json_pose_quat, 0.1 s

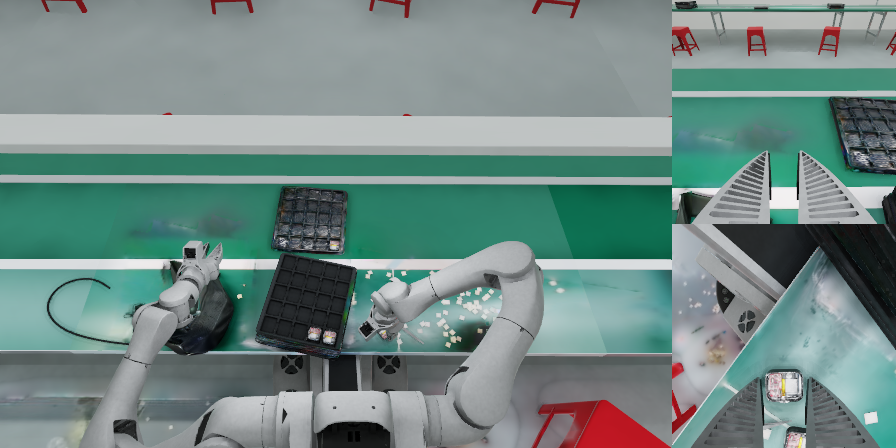R 325 -138 21, 5 -7 -100, 79 61 0, 51. L 545 414 194, 82 -1 -58, -1 -100 0, 30. Camera -94 34 1341, 54 -1 -84, -1 -100 1
{"right": {"position": [0.325, -0.138, 0.021], "rotation": [0.039, 0.442, 0.896, -0.021], "gripper": 0.051}, "left": {"position": [0.545, 0.414, 0.194], "rotation": [0.002, 0.888, -0.003, 0.460], "gripper": 0.030}}

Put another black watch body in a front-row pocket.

{"right": {"position": [0.327, -0.138, 0.020], "rotation": [0.039, 0.438, 0.898, -0.021], "gripper": 0.045}, "left": {"position": [0.545, 0.414, 0.195], "gripper": 0.031}}
